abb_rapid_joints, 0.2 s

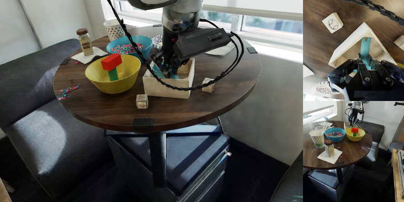R joints -28 29 5 -96 16 122 -107, 629 -205 45, 6 27 -96, -96 27 2, 21. Camera 227 -580 371, 51 61 -61, 71 -70 -11
MoveAbsJ [-27.8,29.3,5.4,-96.1,16.3,122.3,-107.3], vmax, fine, tool0;
g_MoveTo 21.2;

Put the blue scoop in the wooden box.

MoveAbsJ [-27.8,29.8,5.6,-96.7,16.7,124.3,-108.0], vmax, fine, tool0;
g_MoveTo 0.5;
